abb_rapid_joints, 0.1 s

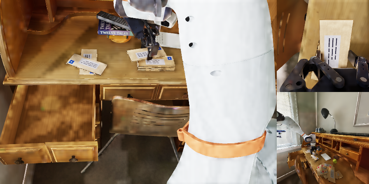R joints 14 38 -25 -108 22 139 63, 620 -114 66, -1 -1 -100, 100 2 -1, 69. Camera -70 233 713, 58 -29 -76, -32 -94 11
MoveAbsJ [13.7,37.6,-25.2,-107.8,22.4,139.3,63.2], vmax, fine, tool0;
g_MoveTo 69.2;

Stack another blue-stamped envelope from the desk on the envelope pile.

MoveAbsJ [12.9,38.3,-26.4,-108.4,24.9,140.1,67.8], vmax, fine, tool0;
g_MoveTo 40.0;
